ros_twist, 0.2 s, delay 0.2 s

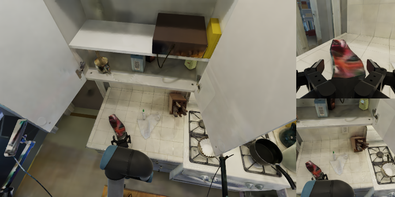R 484 229 90, 86 45 -24, 46 -89 0, 85. Camera 155 -43 1186, 53 8 -84, 15 -99 0

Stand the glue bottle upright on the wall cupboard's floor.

twist: {linear: {x: 0.004, y: -0.004, z: 0.000}, angular: {x: 0.00, y: 0.00, z: 0.00}}
gripper: {position: 0.085}
